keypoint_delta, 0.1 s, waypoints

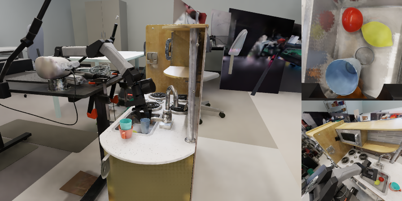R -23 431 908, 21 91 -35, -96 26 12, 35. Camera 389, 0 32 95, 100 0 0

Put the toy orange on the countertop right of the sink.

R491446506495501501507498501
